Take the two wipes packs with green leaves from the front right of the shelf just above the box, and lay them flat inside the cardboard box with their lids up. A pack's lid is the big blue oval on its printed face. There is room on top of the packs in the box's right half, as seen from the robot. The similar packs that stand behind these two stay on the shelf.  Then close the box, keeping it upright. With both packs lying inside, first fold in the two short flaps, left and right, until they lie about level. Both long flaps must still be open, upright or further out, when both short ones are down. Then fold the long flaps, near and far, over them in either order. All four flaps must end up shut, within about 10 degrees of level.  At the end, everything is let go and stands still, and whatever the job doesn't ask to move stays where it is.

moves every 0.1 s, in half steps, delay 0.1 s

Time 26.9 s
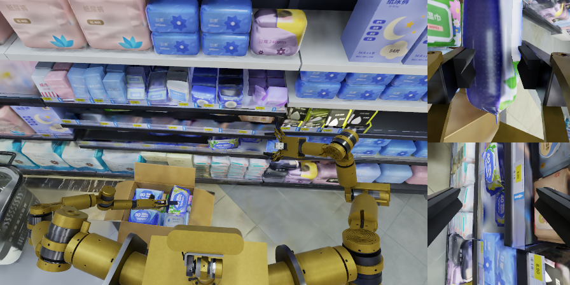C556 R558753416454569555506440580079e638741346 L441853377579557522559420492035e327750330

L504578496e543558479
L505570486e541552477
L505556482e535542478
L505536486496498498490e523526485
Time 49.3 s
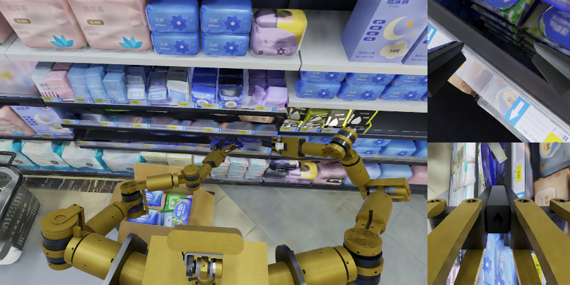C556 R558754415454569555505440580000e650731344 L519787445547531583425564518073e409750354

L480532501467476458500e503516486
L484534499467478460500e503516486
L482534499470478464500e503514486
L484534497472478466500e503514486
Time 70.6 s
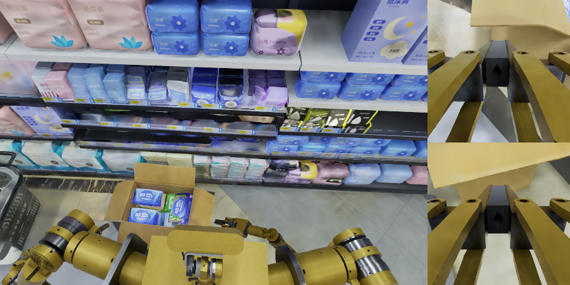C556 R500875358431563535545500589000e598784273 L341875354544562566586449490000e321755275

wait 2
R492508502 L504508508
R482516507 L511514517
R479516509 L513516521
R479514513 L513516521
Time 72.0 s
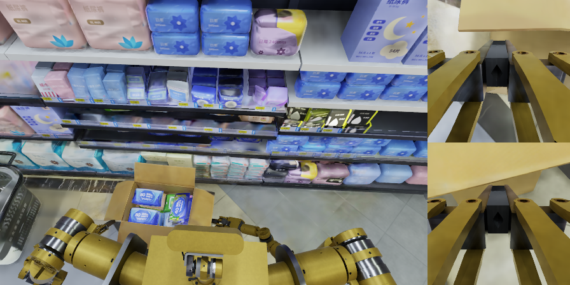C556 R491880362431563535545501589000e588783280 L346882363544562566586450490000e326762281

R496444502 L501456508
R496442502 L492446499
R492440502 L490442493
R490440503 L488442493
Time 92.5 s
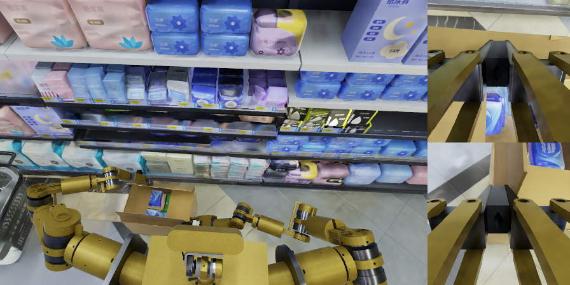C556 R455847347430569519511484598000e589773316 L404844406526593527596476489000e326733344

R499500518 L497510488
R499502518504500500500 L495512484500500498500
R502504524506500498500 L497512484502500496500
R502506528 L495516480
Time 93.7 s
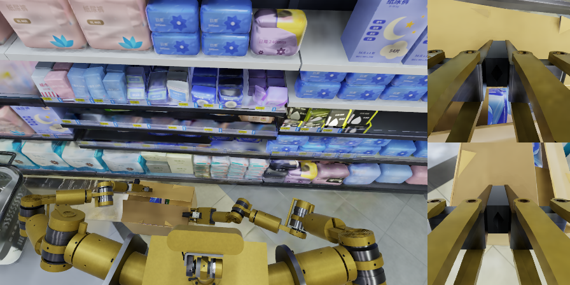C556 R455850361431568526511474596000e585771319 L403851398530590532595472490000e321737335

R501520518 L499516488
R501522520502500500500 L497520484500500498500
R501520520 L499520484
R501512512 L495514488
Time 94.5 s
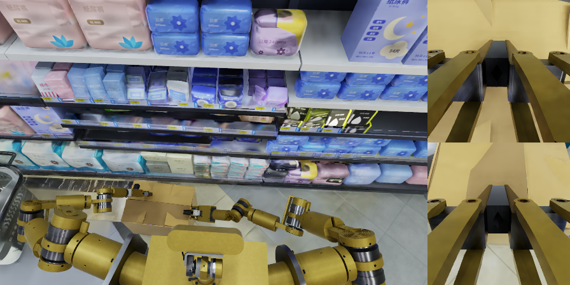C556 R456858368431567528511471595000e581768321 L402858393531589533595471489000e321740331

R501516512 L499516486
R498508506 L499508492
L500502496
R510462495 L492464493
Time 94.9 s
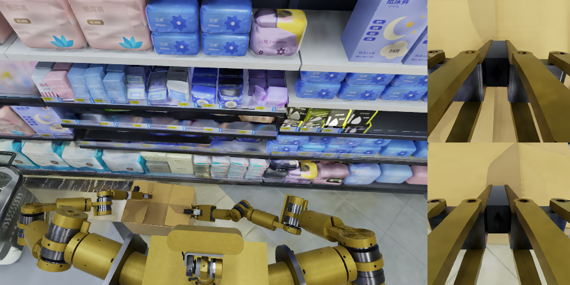C556 R456860369432567528511471595000e582768323 L402860392531589532595471489000e319740329

R524428493 L483428483
R548410493504498500540 L462412470500498502540
R565412482502500500540 L449408459500498502540
R573416477502500500540e588520490 L441412452500500500540e442416446
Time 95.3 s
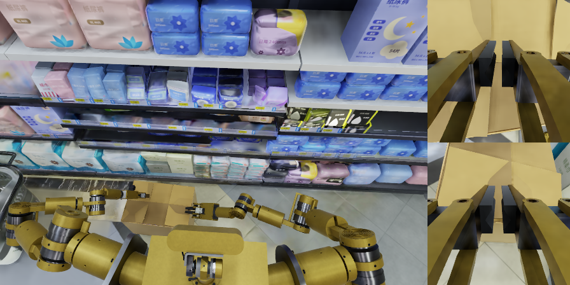C556 R461845366431567527511472595017e591769324 L399845387532589532595470489016e314732326

R573416477502500500540e578514491 L439414450500500500540e448404443
R543454487502500500540 L460456462498498502540
R514490499502500500537 L481492487500500504539
R502502500500500500521 L498502498500500500523
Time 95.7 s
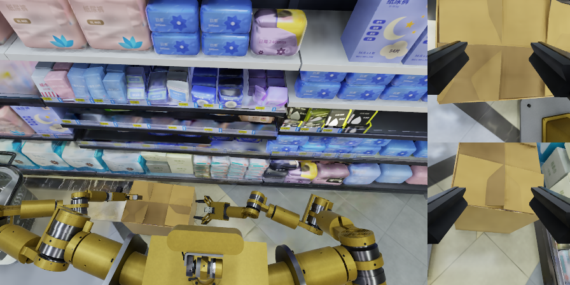C556 R472832363432567528510471595076e604771323 L389832379531589532595471490074e306718318

R500500500500500500509 L500500498500500500510
hold
hold
hold
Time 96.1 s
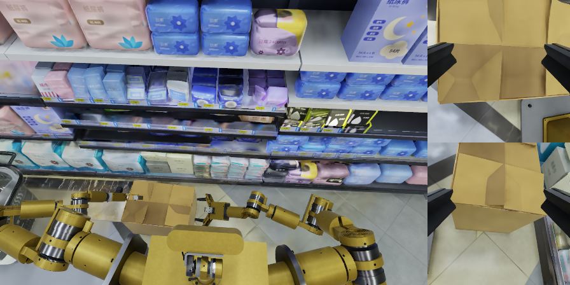C556 R472832363432567528510470595090e604771323 L389832379531589532595471489089e306718318

hold
hold
hold
hold
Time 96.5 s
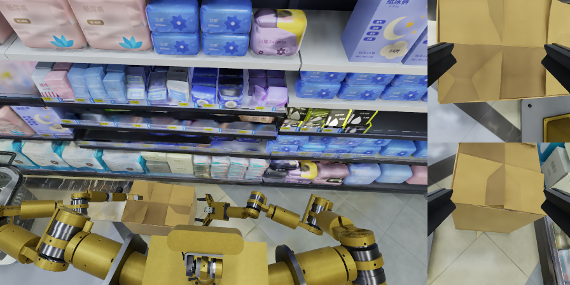C556 R472832363432567528510470595090e604771323 L389832379531589533595471489089e306718318

hold
hold
hold
hold
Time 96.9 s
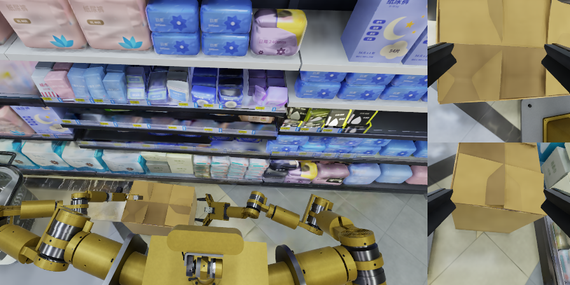C556 R472832363432567528510470595090e604771323 L389832379531589533595471489089e306718318

hold
hold
hold
hold
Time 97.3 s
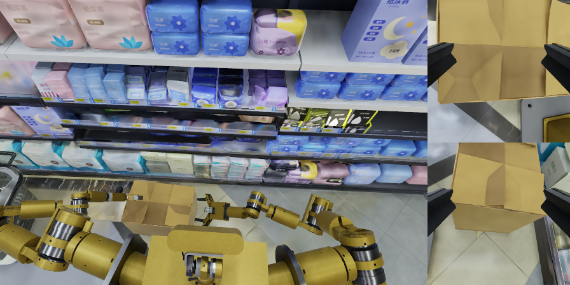C556 R472832363432567528510470595090e604771323 L389832379531589533595471489089e306718318

done
